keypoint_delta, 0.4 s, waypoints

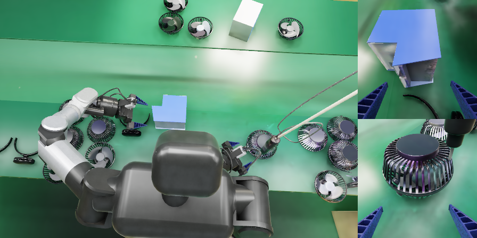R 317 1219 262, 77 47 43, 48 0 -88, 103. L -154 1165 437, 85 52 0, -1 2 -100, 103. Camera 1271, 0 94 34, 100 0 0

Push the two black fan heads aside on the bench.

R500500500499500499500500500 L507504506491502490502506489
